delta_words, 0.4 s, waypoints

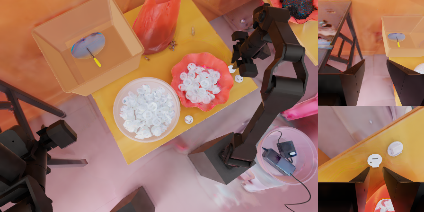R 294 757 370, -20 97 -13, 4 -12 -99, 24. L -313 520 67, -39 64 66, 86 -1 52, 40. Camera 796, -1 97 25, 100 1 0

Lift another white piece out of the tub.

R left 1 up 60 near 2 tipaway 0 open 1 L right 2 down 1 away 3 tipnear 1 cw 1 open 1
